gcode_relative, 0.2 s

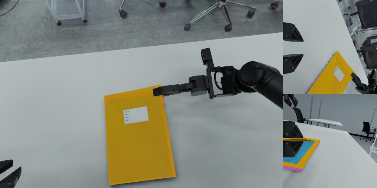R 465 -78 60, 4 97 -25, 18 -25 -95, 6. L 241 357 159, 60 -51 -62, -65 -76 0, 29. Camera 165 12 770, 39 -4 -92, -11 -99 0

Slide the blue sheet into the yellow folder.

T1 G91 G1 X0.0 Y0.0 Z0.0 A0.0 B0.0 C0.0 S5.0
T2 G91 G1 X0.0 Y0.0 Z0.0 A0.0 B0.0 C0.0 S29.7
